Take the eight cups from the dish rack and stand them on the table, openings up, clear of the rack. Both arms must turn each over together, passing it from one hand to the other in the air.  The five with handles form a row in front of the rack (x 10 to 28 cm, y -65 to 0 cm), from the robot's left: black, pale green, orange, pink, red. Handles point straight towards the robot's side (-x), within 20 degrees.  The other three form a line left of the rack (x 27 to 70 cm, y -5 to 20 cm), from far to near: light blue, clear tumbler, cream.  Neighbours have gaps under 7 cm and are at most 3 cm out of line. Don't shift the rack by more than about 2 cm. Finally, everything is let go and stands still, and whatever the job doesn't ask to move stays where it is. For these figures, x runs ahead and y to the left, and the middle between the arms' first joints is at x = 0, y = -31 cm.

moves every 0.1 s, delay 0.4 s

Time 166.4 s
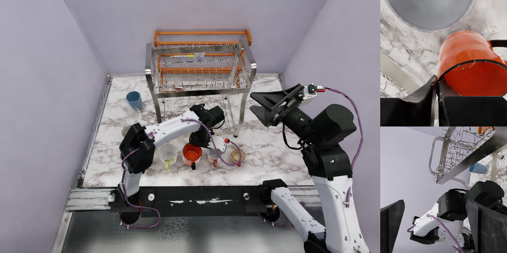C561 R552610332441499581525595519087 L510693332513599494467498406006

R500498501
R500498501
R500497500
R500497500
R500498500
R500497500
R500498500
R500498500 L503504500500501498495
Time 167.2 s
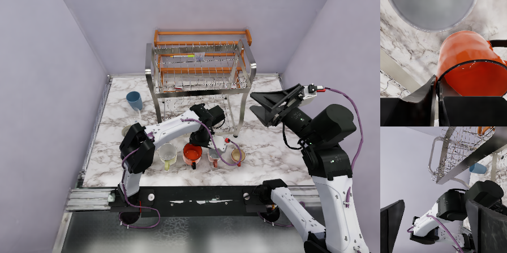C561 R552610332441499581525595519087 L510693332513599494467499406006

R500498499 L504508501501503497495
L505512501501505496495
L505516499500507495495
L502517497500507496495
L502517496499507496495
L501511496499505497495
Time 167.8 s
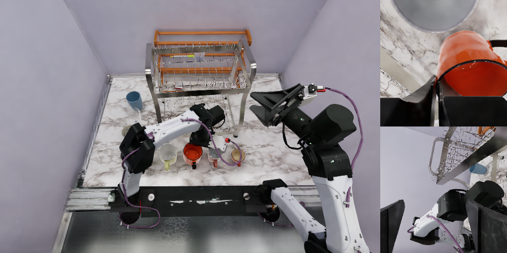C561 R552609333442499581525595519087 L511694333514599495466500406006

L501505496499504497495
L499504495498503498495
L499505495498502498495
L499505495498502498495
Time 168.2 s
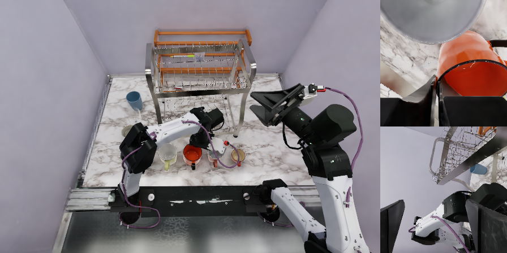C561 R552609333442499581525595520087 L510698333514599494462500408006

L499504494498502498495
L499504494498502498495
L499505495
L500505495
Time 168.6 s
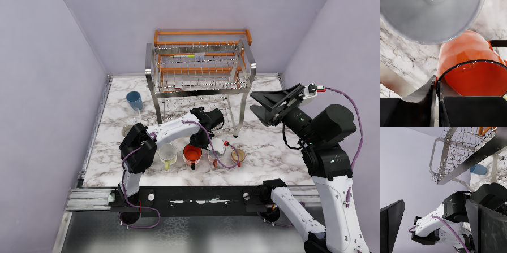C561 R552609333442499581525595520087 L510698333514599494461500408006

L500504496
L500504495
L500504496
L499504496
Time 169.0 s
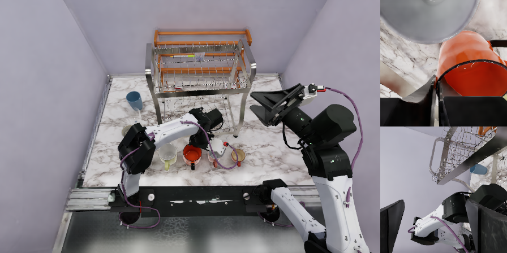C561 R552609333442499581525595520087 L510698333516599495460502409006

L499504497498499501531
L499504497499499501531
L499503498499499501526
L501499504
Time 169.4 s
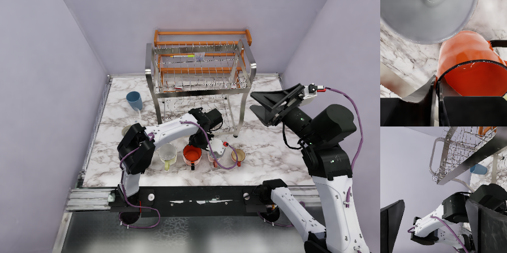C561 R552609333442499581525595520087 L511698332517598494459501409006

L501498506
L501498506
L502497506
L502494505
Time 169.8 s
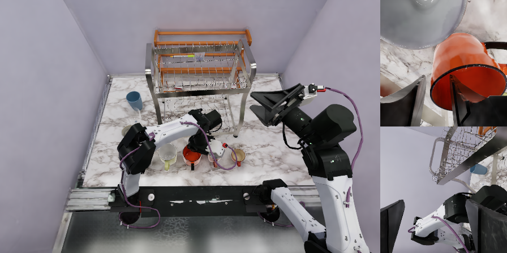C561 R552609333442499581525595520087 L510699330517598490459498409036

L501491505
L499485503
L495479500501500501500
L493465498
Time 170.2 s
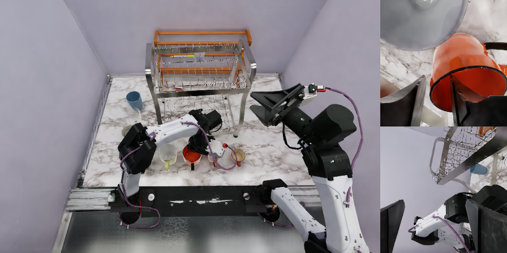C561 R552609333442499581525595520087 L510700331517598490459498409036

L492453497502500500500
L493445498503500499500
L492442497504500498500
L494450499505500497500
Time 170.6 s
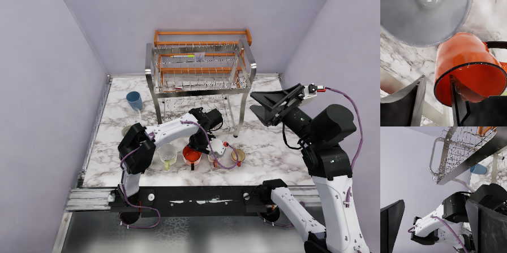C561 R552609333442499581525595519087 L511696331517598491459499409036

L496460501505500496500
L495474500504500497500
L495483500503500499500
L495486499
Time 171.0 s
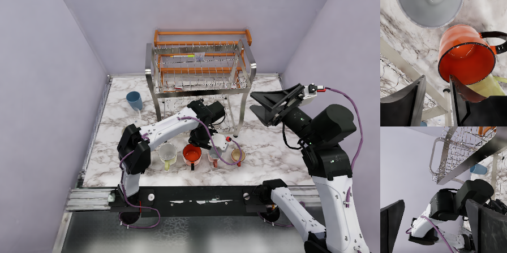C561 R552609333442499581525595519087 L512683332520598494459502409036

L496486499503500499500
L496487500503500498500
L496487501503500498500
L496488501503500498500
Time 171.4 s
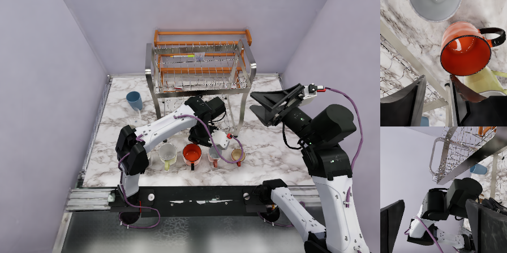C561 R552609333442499581525595519087 L512680332521598494460503409036

L498490500
L499495500
hold
L500502501
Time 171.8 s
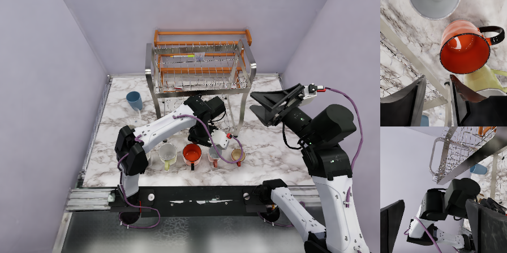C561 R552609333442499581525595519087 L511678332521598496460505409036

L501502500
L501502500
L501502500
L500502500
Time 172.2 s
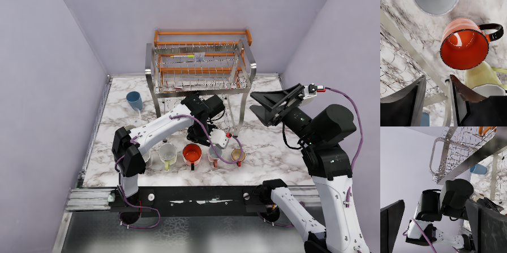C561 R552609333442499581525595519087 L511676332522597497460507409036

L500502500
L500502500
L500502500
L500502500
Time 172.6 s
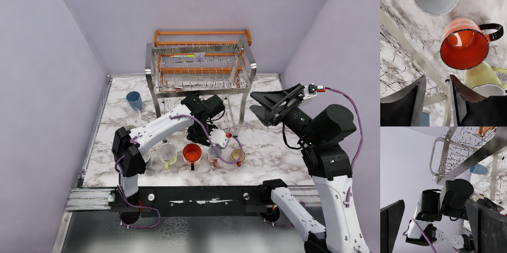C561 R552609333442499581525595519087 L511676332522597497460507409036

L500502500
L500502499
L500502499
L500502500
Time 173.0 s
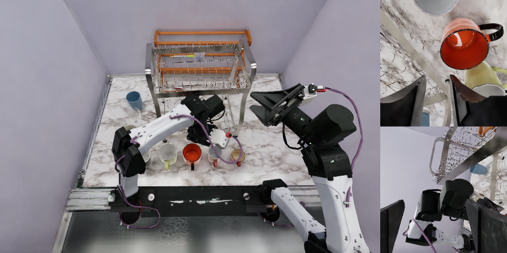C561 R552609333442499581525595519087 L511676332522597497460507409036

L500502500
hold
L500502499
hold
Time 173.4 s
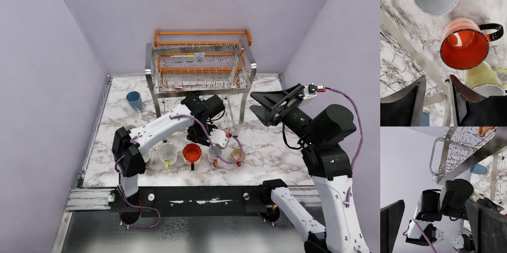C561 R552609333442499581525595519087 L511676332522597497460507409036

done
